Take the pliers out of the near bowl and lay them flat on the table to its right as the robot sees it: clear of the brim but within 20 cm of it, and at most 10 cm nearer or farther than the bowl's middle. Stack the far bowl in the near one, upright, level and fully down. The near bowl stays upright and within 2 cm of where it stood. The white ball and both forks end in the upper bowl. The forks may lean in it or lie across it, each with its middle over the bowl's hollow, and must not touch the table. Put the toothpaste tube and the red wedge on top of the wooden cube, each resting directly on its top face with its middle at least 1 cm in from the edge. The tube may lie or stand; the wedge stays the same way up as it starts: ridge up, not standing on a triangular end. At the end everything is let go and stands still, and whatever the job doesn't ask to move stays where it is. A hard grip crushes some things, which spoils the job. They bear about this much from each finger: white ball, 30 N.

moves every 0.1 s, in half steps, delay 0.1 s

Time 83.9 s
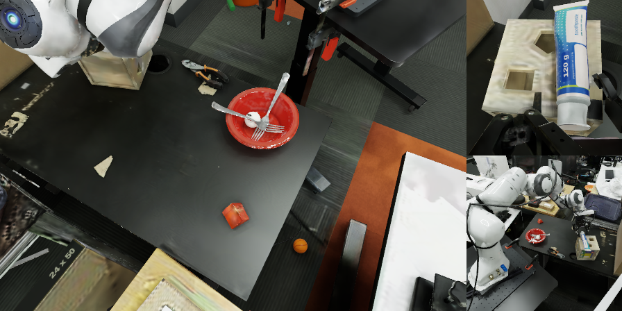C562 R424629398494571571599511498068e515517402

R510452446
R539454409490510501518
R568466381480518500518
R599492373472528501516
R614510375468534502506
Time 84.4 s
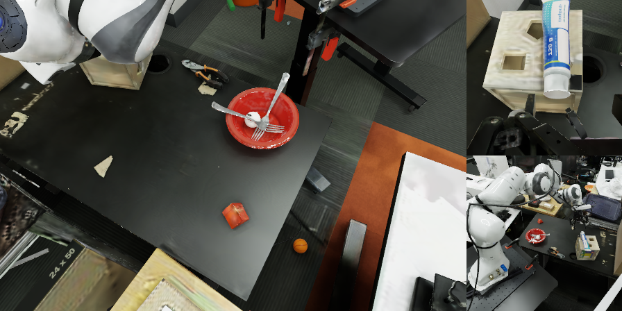C562 R429624385496573568599512493083e518517399

R620520381466538502500
R625524386466538502500
R623522386464538502500
R623520384464538504500
R623516382465538506500
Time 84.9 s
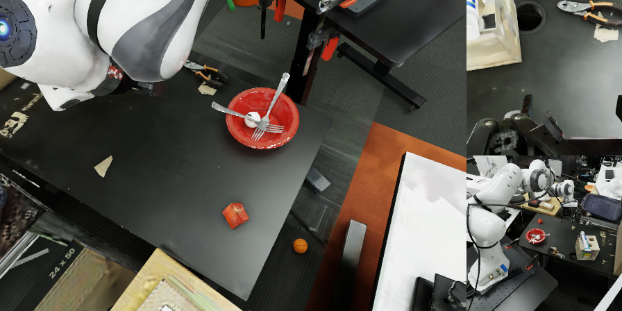C562 R450629360507586551595511469086e523513396

R620514381465536508500
R620512379465536510500
R620510381467536510500
R619510381467536512500
R617508383467536512500
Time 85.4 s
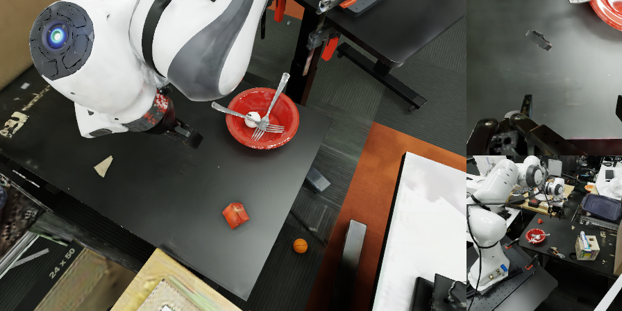C562 R470634334510595530585507448086e529508392

R613508388469536514500
R610506392471536514500
R599504403473532513500
R588502413475528513500
R574502429479524513500
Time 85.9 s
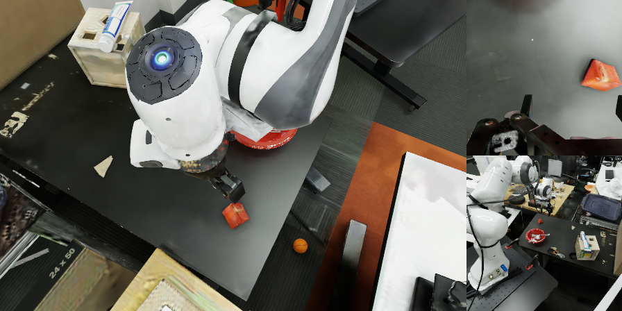C562 R491639308504600509571503430086e539506387

R563500438481522510500
R540500465487516508500
R520498485493512505500
R504498502496508502500
R497498508496506500500
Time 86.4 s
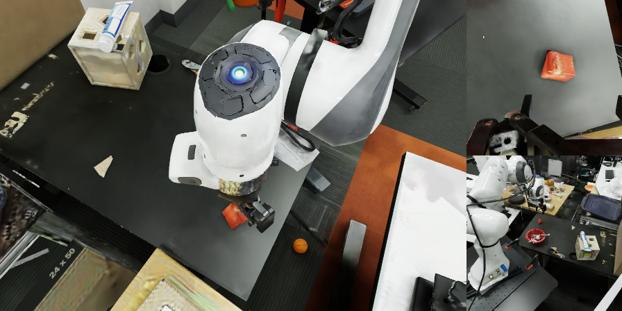C562 R499639299501600502565501424086e544506384

R497498508
R501498506
R503498506
R505496505
R505492505
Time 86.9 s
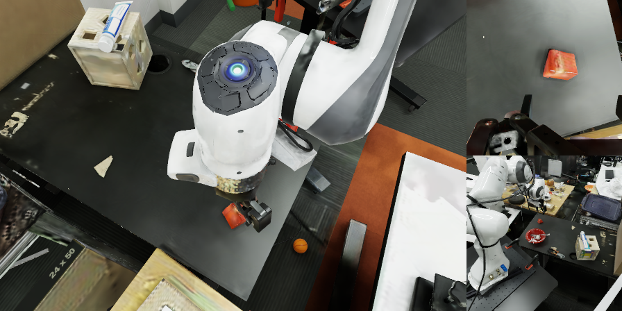C562 R498640300500600501564500423086e544506384

R504490503
R504490502
R504494500
R504498500
R504502500
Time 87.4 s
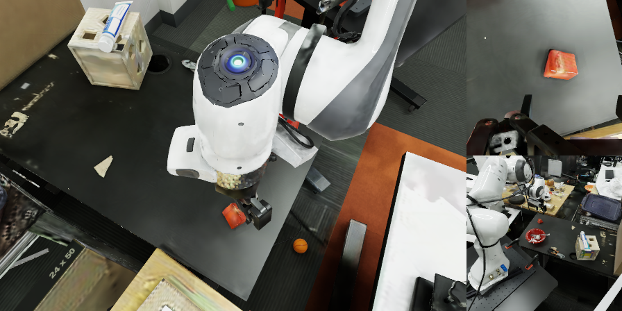C562 R498639300500600500564500423086e544504385

R502504500
hold
hold
hold
R498528502500514500500
R499554508500528502500
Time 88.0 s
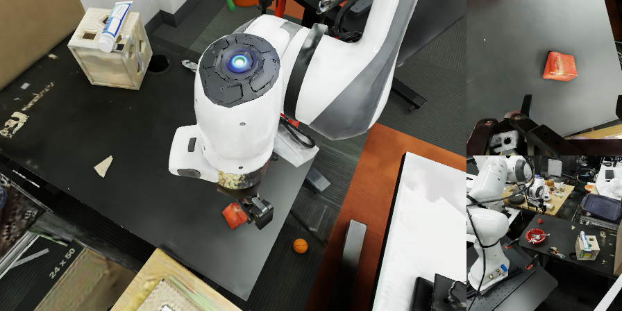C562 R499639300501600500563500422086e544505385

R499582508500528502500
R495598505500522504500
R492596499498516504500
R489584489498510504500
R486570484498504504500
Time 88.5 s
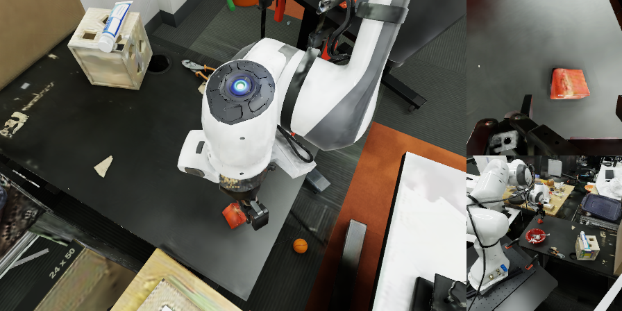C562 R501651304502600501551500414086e544511383

R485558480
R483550478
R483544480
R484538482
R486536484
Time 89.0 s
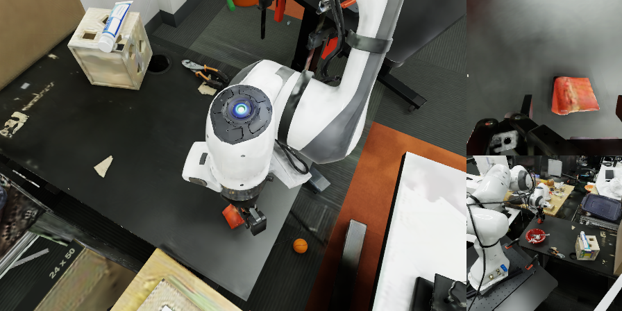C562 R501660304502600501550500414086e544519382

R486534484
R486534484
R486532484
R486526486
R488522485
